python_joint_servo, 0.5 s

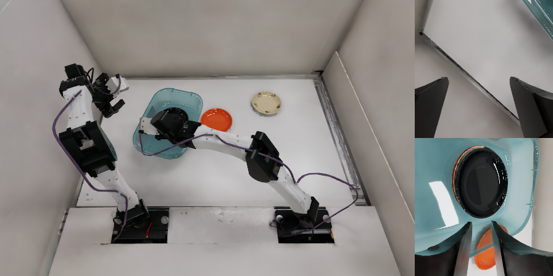R joints 63 136 121 -27 24 -39, 351 196 131, 65 41 -64, 74 -14 66, 28. L joints 25 108 100 -52 30 79, 442 451 184, 59 -28 -76, -75 -54 -39, 85. Camera -167 45 906, 51 1 -86, 0 -100 -1
right.servo_j([1.105, 2.370, 2.115, -0.475, 0.423, -0.680])
right.gripper.move(0.028)
left.servo_j([0.433, 1.886, 1.742, -0.912, 0.531, 1.373])
left.gripper.move(0.085)

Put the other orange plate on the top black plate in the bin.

right.servo_j([1.042, 2.025, 1.725, -0.398, 0.356, -0.718])
left.gripper.move(0.086)
